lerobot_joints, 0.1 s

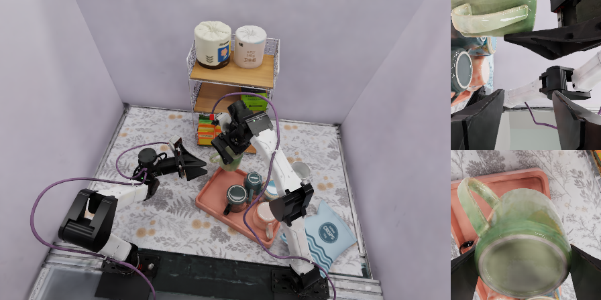R joints 33 132 149 -83 -13 -18, 389 -22 208, 22 39 -89, 82 -57 -5, 86. L joints -12 89 37 51 57 -91, 309 76 225, 37 -93 0, 1 0 100, 53. Camera -115 -27 968, 56 4 -83, 10 -99 3
{"right_j1.pos": 33.0, "right_j2.pos": 131.7, "right_j3.pos": 148.8, "right_j4.pos": -83.0, "right_j5.pos": -12.7, "right_j6.pos": -18.2, "right_grip.pos": 95, "left_j1.pos": -12.2, "left_j2.pos": 88.6, "left_j3.pos": 36.9, "left_j4.pos": 51.5, "left_j5.pos": 57.0, "left_j6.pos": -90.7, "left_grip.pos": 58}

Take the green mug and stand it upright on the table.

{"right_j1.pos": 26.4, "right_j2.pos": 121.7, "right_j3.pos": 132.8, "right_j4.pos": -77.7, "right_j5.pos": -27.8, "right_j6.pos": -9.9, "right_grip.pos": 75, "left_j1.pos": -12.2, "left_j2.pos": 88.6, "left_j3.pos": 36.9, "left_j4.pos": 51.5, "left_j5.pos": 57.0, "left_j6.pos": -90.7, "left_grip.pos": 57}
